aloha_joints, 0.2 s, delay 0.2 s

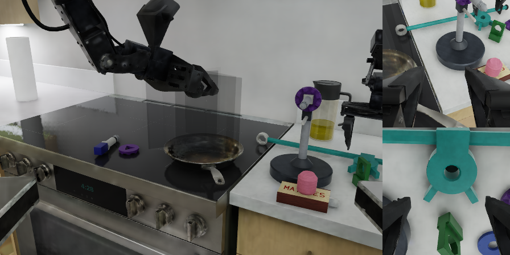R joints -16 50 -14 2 49 12, 490 -430 71, 6 -1 -100, -50 -87 -3, 75. L joints -36 13 48 24 -46 -10, 347 -21 255, 57 -76 -31, -80 -60 0, 41. Camera -290 7 397, 94 0 -33, 0 -100 0
[-0.632, 0.233, 0.832, 0.418, -0.808, -0.171, 0.52, -0.288, 0.870, -0.245, 0.029, 0.864, 0.216, 0.96]

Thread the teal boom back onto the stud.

[-0.632, 0.233, 0.832, 0.418, -0.808, -0.171, 0.52, -0.297, 1.017, -0.461, 0.012, 1.003, 0.227, 0.97]
